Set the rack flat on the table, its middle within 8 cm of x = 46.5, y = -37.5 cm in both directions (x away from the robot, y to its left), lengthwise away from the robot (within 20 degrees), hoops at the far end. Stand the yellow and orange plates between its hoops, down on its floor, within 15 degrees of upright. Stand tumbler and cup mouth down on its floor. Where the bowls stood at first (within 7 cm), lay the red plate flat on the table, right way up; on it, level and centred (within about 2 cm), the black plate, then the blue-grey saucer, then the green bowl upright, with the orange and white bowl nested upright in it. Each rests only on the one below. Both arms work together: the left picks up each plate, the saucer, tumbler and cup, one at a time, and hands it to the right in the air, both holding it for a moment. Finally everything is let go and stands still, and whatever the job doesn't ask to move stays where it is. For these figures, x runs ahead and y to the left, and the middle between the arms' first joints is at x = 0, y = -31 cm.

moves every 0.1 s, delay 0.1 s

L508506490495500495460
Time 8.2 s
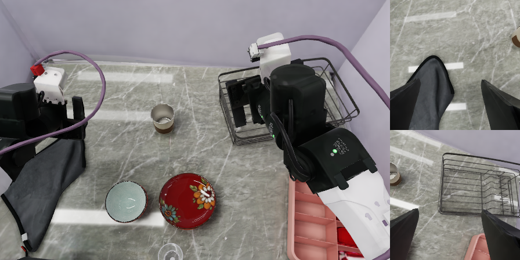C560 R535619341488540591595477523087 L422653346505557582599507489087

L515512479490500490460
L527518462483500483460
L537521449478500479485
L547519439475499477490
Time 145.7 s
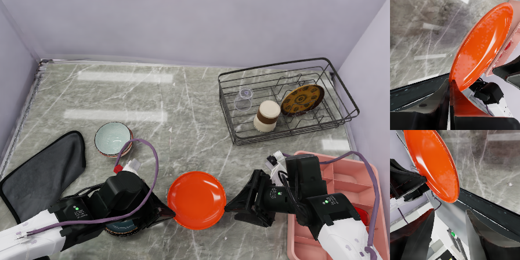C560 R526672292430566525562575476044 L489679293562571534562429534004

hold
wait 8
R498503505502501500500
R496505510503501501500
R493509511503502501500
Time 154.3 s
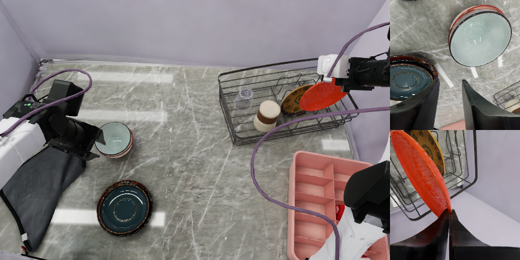C560 R600643374468575558501439579004 L435675333497596527537476590034

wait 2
R501500505504501499497 L504506508502502494500
R504500510508501498497 L508511515504504489500
R503510507507501498497 L505524517504503489500
R501514500506501499497 L498536515502501492500
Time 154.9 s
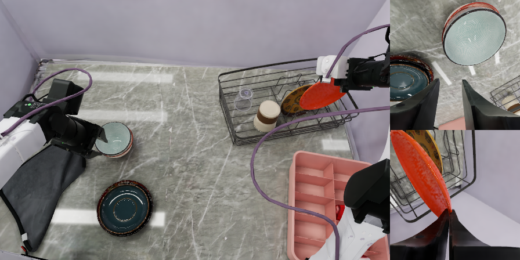C560 R601647376469574559501438578004 L437676335502596529537472589034

R499511495506501499497 L496539508499500495500
R499508494507501498497 L496535505498500497500
R499508496507501498497 L498524501498501498500
R499512497506501499497 L499518498
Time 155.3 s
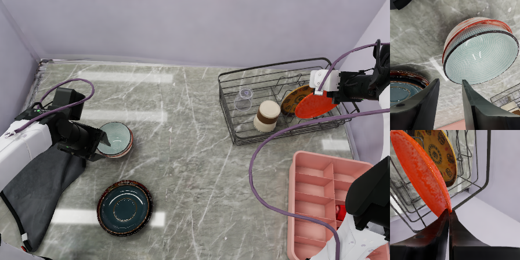C560 R600658374469574559501438578004 L436688338505596526534474590034

R500516497505501499497 L499511497
R500525496502501500497 L498508497
R500532497 L498505497
R500539496497501501497 L498504497
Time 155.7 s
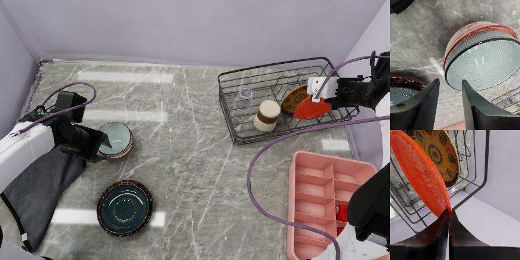C560 R600658374470570565499432573004 L436689338506596527534473590034

R499544492493501502497 L498504496
R498548487489502503497 L498504496
R497548483487502503497 L498504496
R497547482486502503497 L500502497
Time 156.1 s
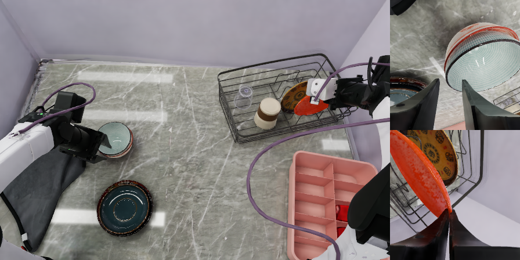C560 R601658376470566569498427568004 L435690337506596526535473590034

R497547481485502503497 L501501499
R497548481484502503497
R497547480484502503497
R497547480484502503497
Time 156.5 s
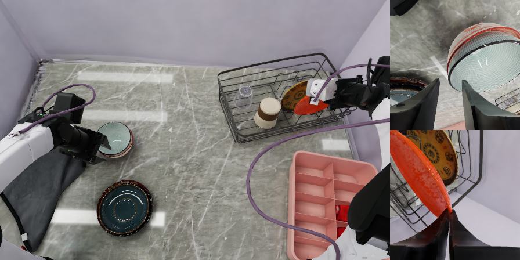C560 R601658376470565570498427568004 L435690337507596526535474590034

R497547481484502503497
R497547480484502503497
R497547481484502503497
R497547480484502503497
R496546481484502504497
R496546481484502504497
R496546481484502504497
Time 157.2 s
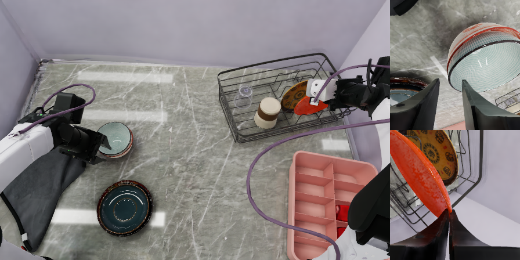C560 R601658376470565570498427568004 L435690337507596525535474590034

R496546481484502504497
R496546481484502504497
R496546481484502504497
R496546481484502504497
R496546481484502504497
R496546481484502504497
R496546481484502504497
R500500500500500500497 L500500500
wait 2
R501502499
R500505496495501501497 L500500500500500500466
R498508492491501502497 L500500500500500500466
R498507492488501502497 L500500500500500500478
R496501493488501503497
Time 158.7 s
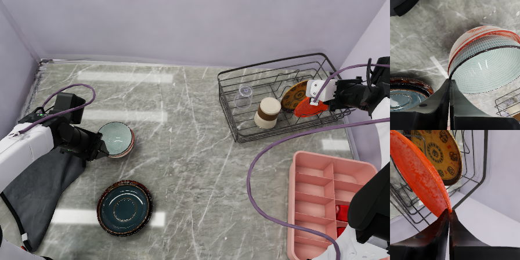C560 R601661375470568567499430571004 L435691337507596526535474590004

R497486500495500502497
R497479503499500500497
R497482502
R497485502
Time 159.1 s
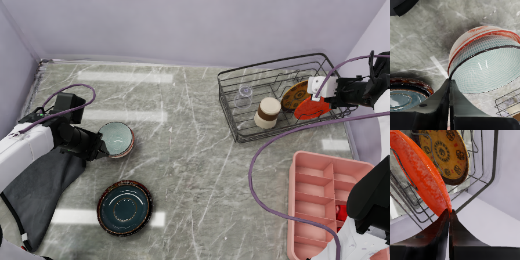C560 R602661376471572562501435576004 L435691337507596525535474590004

R496488500
R495488500
R495488500
R495488500
R495488500
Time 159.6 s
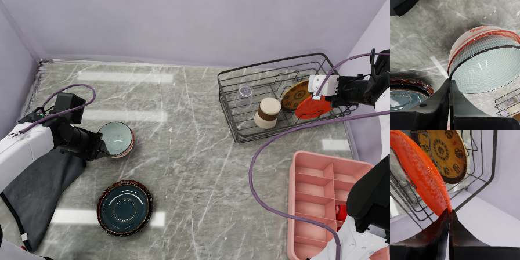C560 R603660376471573562501435576004 L435691337507596525535474590004

R496490500
R496492500
R496493501
R496493501
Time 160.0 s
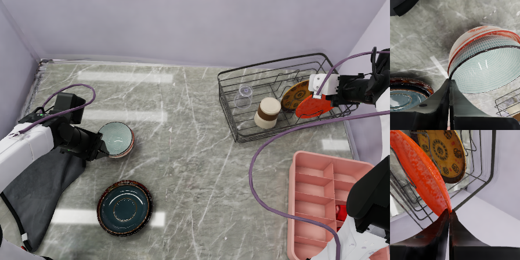C560 R602659376471573562501435576004 L435691337507596525535474590004

R497493501
R498493501
R500494501
R500494501
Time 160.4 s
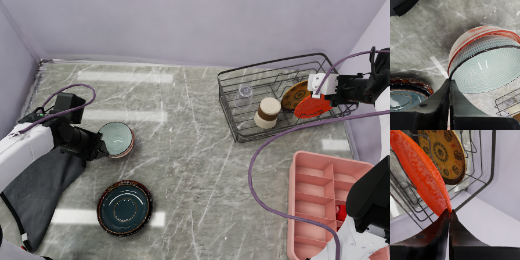C560 R602659376470573562501436576004 L435691337507596525535474590004

R500494501
R500494501
R500494501
R500495501
R500496501
R500498501
hold
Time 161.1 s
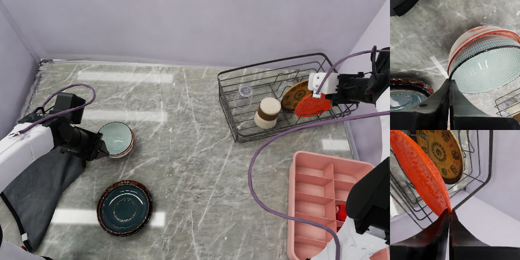C560 R601658376470572563501435576004 L435691337507596526535474590004

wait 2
R501503503 L499494494497500500498
R500506504501499499497 L499488489495500501498
R499512505 L499475488494500501498
R498519505500498498497 L499463490495500500498
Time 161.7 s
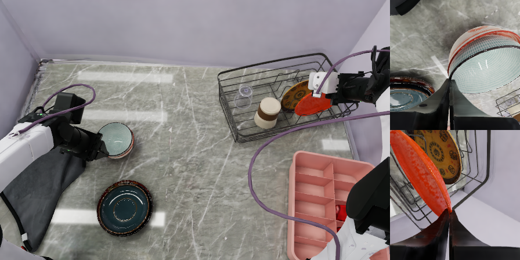C560 R601657376471571564500433575004 L435690336506597523535476591004

R498526503 L501453485497504500498
R496533501497498499497 L503448479499509500498
R496535501497498499497 L508452463499515500498
R497540501497498499497 L511457452500520500498
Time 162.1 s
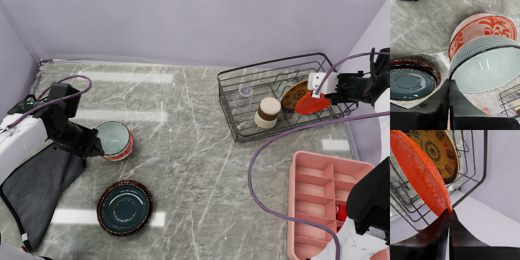C560 R602657377471570566500431573004 L435680332506598518539481590004

R496545499494499500497 L516471442500523499498
R496549495491499501497 L518484436499524499498
R496549494490499501497 L518503431497524499498
R496549492489499501497 L517514430496523500498
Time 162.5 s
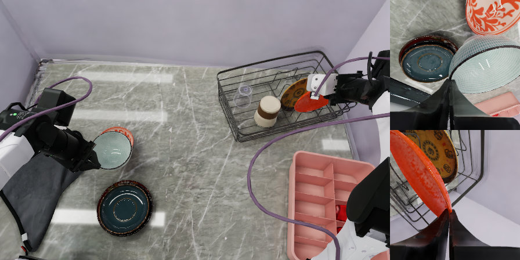C560 R602658379471567569498428569004 L439672314509598517560481578004

R496549491488499501497 L515519437496521500498
R496549490488499501497 L514520444497519499498
R497549490487500501497 L510516458497514499498
R497549490487500501497 L507513468498510499498
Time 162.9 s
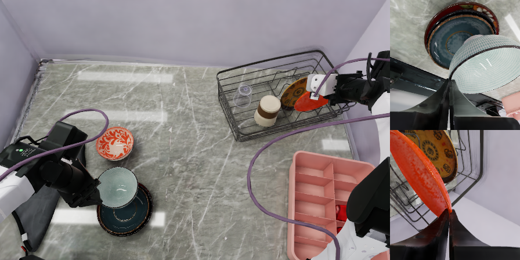C560 R601658379471566570498427568004 L442678295510599510576486564004

R497548490487500501497 L505506483499505498498
R497546489486500501497 L504502492500502498498
R498546488486501501497 L504499498
R498546488485501502497 L504499499
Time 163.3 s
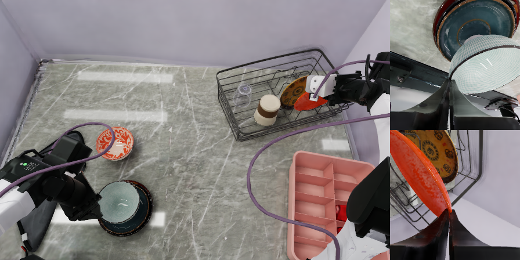C560 R601658380470565570496426567004 L442680291510599509578487561004

R498546488485501502497 L504499499
R498546488485501502497 L503499499
R498546488485501502497 L503499499
R498545488485501502497 L503500499
R498546488485501502497 L502500499
R498545488485501502497
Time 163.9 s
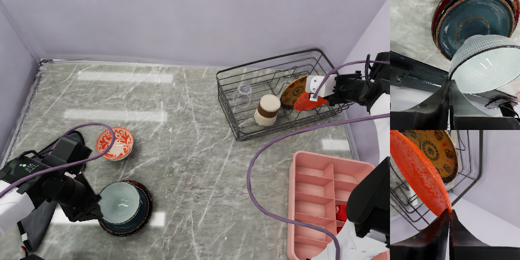C560 R601658380470565570496426567004 L443680291512599509579486560004

R498546488485501502497
R498546488485501502497
R498546488485501502497
R500500500500500500497
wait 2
R500502500
R498504494494500499497 L502505505501502498498
R496505489489499497497 L503509511503503497498
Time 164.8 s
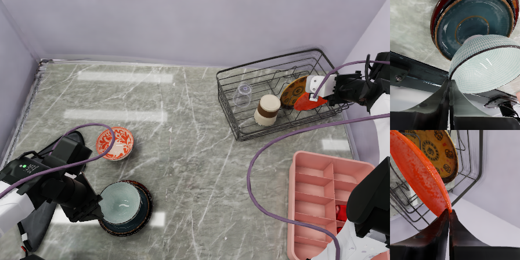C560 R601658380470565570496426567004 L443680291512599509578485560004

R494499489486498495497 L502515511502502497498
R495487494487497493497 L499519510500501498498
R497476501491499490497 L497519506498500500498
R498473506494500488497 L495517501496500501498
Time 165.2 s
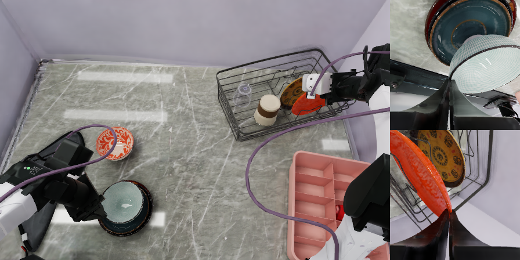C560 R598657379470572562493433574004 L444684292515598510578482560004

R496475514498501487497 L497510500497501501498
R495477521501501487497 L497506501
R494482520502500489497 L498504502
R494484517503499492497 L498504502
